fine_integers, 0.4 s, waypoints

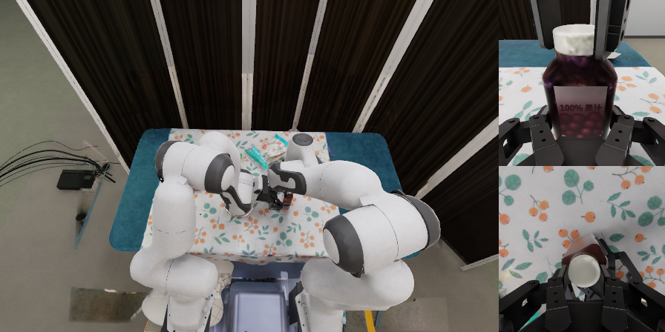R 413 -118 162, 0 0 -100, -90 44 0, 37. L 410 -122 70, 5 -94 -34, -100 -5 0, 57. Camera -169 35 1176, 56 2 -83, 6 -100 2
41271,-11755,16240,-16674,26596,-18,3652,40966,-12216,7004,15039,-14321,10535,5736

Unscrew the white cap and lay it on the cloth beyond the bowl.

41328,-12017,16154,-26437,16965,32,32,41110,-12149,7036,15036,-14285,10552,1767
